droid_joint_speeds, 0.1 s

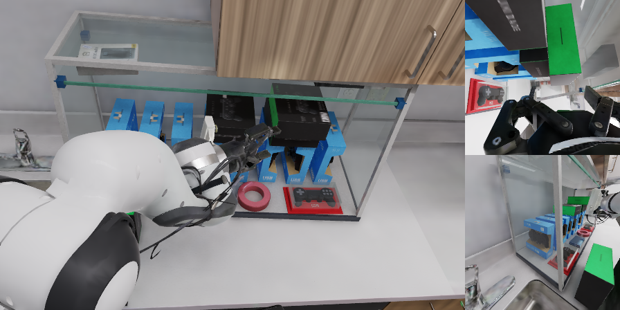R joints -34 2 3 -128 -136 133 -117, 547 -439 286, 48 -88 -6, -5 -10 99, 82. Camera -122 -204 923, 69 -14 -71, -10 -99 10

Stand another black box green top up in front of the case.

[-0.03, 0.05, -0.04, 0.08, -0.35, 0.05, 0.07, 0.00]
